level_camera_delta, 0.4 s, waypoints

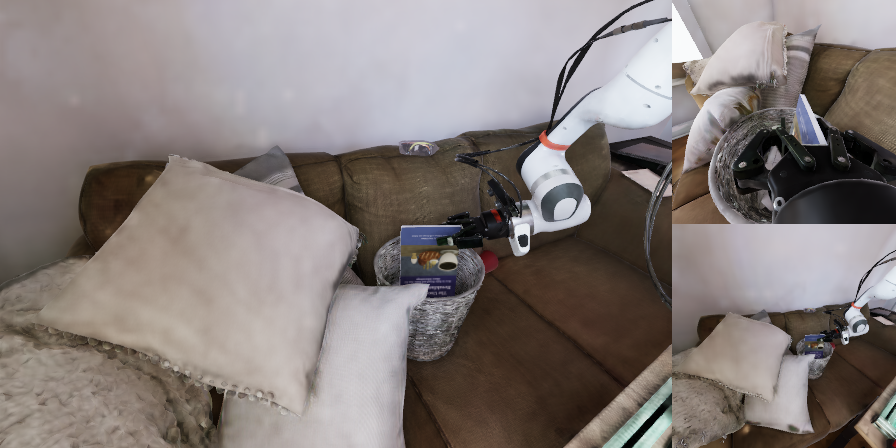R 302 538 761, -94 33 5, 8 9 99, 58. Camera 862, 4 57 82, 100 -7 0

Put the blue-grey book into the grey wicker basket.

R551471495499501499531
